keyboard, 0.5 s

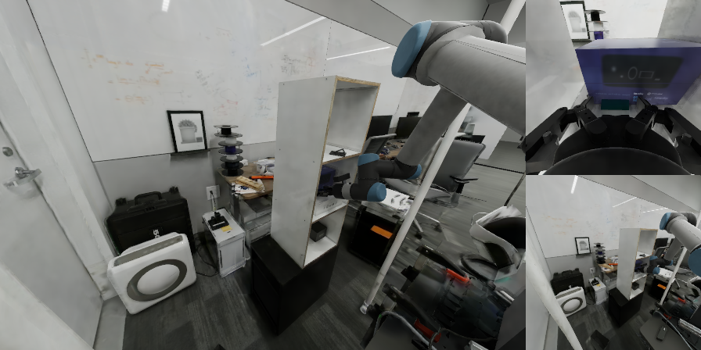R 314 427 786, -50 40 77, 84 1 54, 85. Camera 216, 1 40 92, 100 -2 0

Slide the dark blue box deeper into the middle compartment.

> a3 w5
